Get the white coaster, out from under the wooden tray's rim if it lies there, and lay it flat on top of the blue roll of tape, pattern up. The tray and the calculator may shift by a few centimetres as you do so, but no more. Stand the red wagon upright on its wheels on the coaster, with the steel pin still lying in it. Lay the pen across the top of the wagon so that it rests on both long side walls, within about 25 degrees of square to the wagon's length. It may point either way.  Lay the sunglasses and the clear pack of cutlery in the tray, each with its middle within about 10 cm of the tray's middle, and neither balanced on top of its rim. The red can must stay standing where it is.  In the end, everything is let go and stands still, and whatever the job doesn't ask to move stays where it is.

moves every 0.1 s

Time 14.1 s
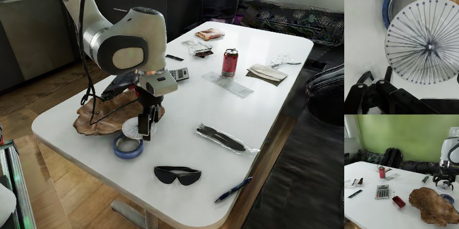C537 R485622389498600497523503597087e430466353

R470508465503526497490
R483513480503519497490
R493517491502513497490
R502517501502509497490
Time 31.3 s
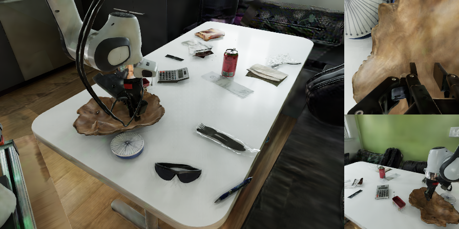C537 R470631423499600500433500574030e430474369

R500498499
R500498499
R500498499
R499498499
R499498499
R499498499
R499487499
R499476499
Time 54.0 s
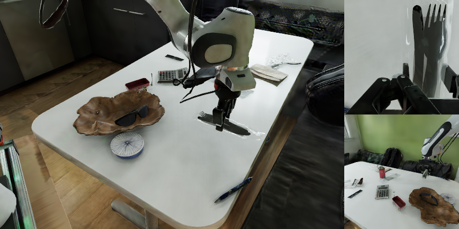C537 R543621404501600498550501586048e452489368

R457415503502473501490
R438431507502470501490
R424445510502467501490
R413463513502464502490
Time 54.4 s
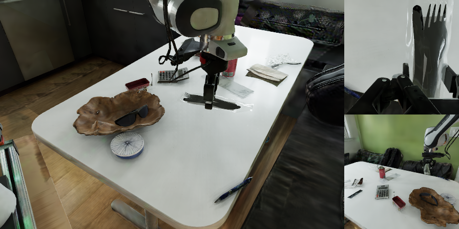C537 R529605409500600498525502597048e441476362

R409475514502462501490
R410482514503462500490
R413485513503461499490
R415485513503462499490
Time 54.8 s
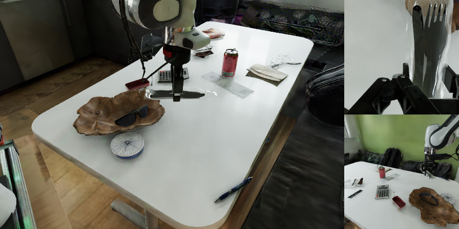C537 R503603415498600497489503599048e430468357

R417484514504462499490
R419483514504464498490
R420483514504465498490
R421484514504467498490
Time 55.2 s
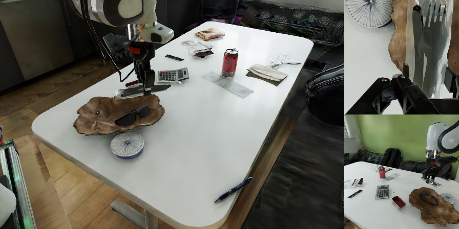C537 R477603422498600497456502590048e421463354

R421485515504469498490
R424492516504475498490
R426498516504480498490
R448518510504487498490
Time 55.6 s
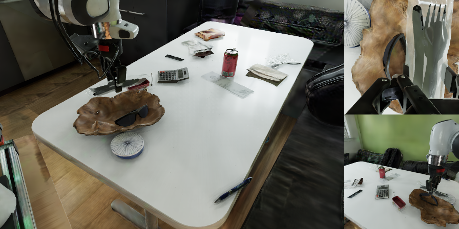C537 R453604428498600497436501577048e415461352

R469536505504493498490
R490543501503497498490
R501547501503499499490
R505539504
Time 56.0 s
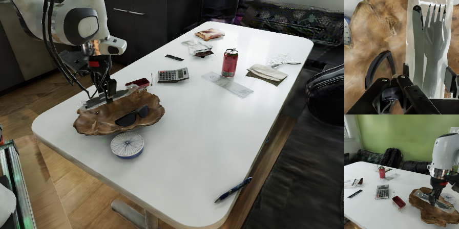C537 R445617427499600498433500574048e417464359

R507531506
R508522507
R510516509503500498490
R510513510503500498490
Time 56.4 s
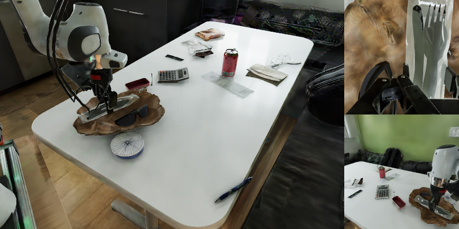C537 R445627426498600498433500574048e421469366

R510512510503500498490
R509507510
R508502510
R508498510
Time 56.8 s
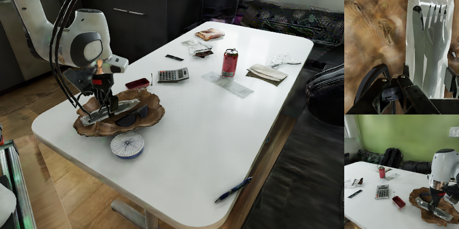C537 R445630426498600499433500574048e422471369

R508496509
R507496507
R505497504
R502498502
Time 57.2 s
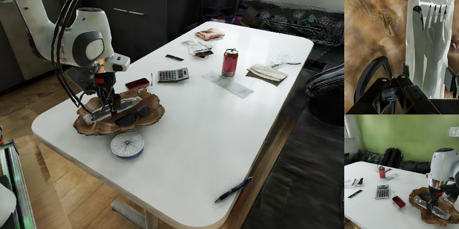C537 R447629428500600500433500574048e422471369

hold
hold
hold
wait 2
R500499499500500500514
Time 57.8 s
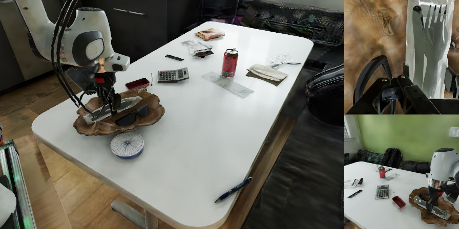C537 R447629428500600501433499574048e422471369

R500499499500500500512
R500499499500500500512
hold
hold
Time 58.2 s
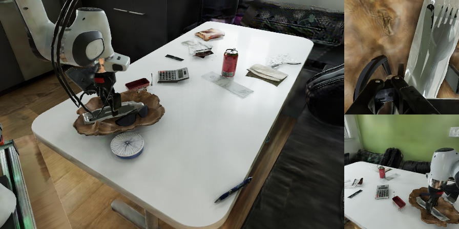C537 R447629428500600501433499574060e422471369

hold
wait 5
R500489499
R500479499
R501462504
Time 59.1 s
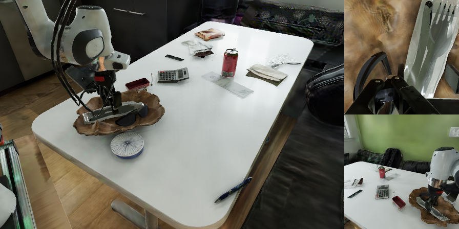C537 R448628429500600501433499574060e422471369

R502448507499502501500
R507447525498503501515
R512451543498505501515
R516467560499507502511
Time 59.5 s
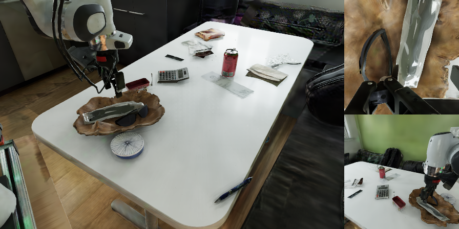C537 R452612437502600502434500575074e418466362

R518483570499508503500
R519498575498508503500
R519509579497509504500
R518515579497508504500
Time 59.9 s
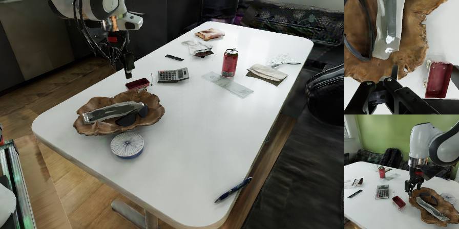C537 R459606456503600502440500580074e421470368

R518516577497507504500
R515516564498506503500
R512514552498505503500
R506512533498503503500
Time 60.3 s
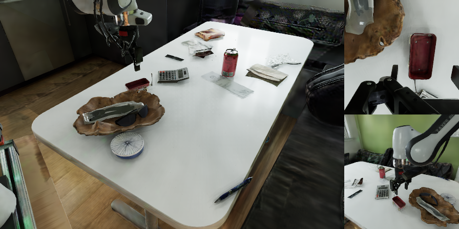C537 R464608473502600502443500582074e425479378

R502509519498502503500
R499507510498502503500
R496506505498501503500
R495505504498501503500
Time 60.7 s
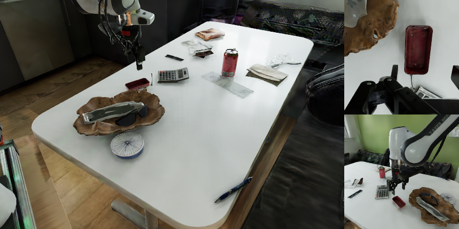C537 R465609476502600502444500583074e426482381

R495505503498501503500
R495505503499501503500
R497504503
R498503502
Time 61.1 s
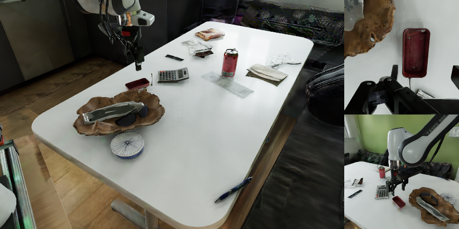C537 R464610477500600501445500583074e426483382

R500501500
hold
hold
R500498499
R500498499
